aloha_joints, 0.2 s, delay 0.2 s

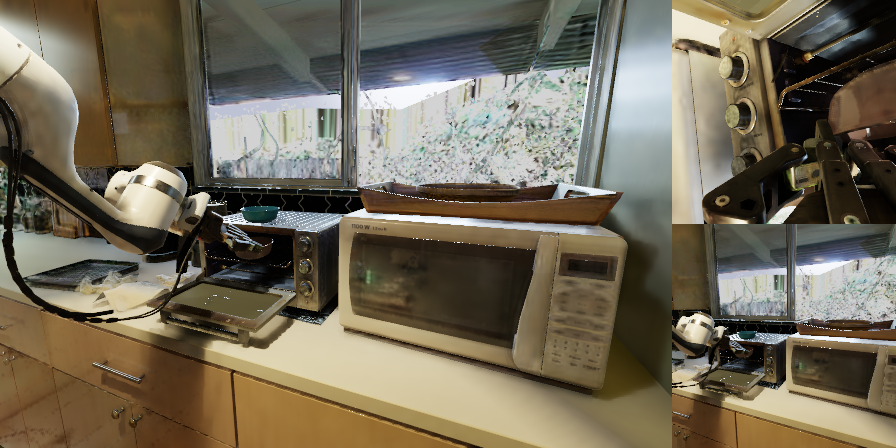R joints -9 6 16 -120 -93 147 125, 698 17 205, 74 -43 -52, 59 79 18, 5. Camera 128 -546 411, 86 48 -18, 49 -87 0
[-0.153, 0.098, 0.278, -2.100, -1.617, 2.572, 2.174, 0.06]

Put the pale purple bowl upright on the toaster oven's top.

[-0.177, -0.121, 0.240, -2.323, -1.592, 2.668, 2.156, 0.00]
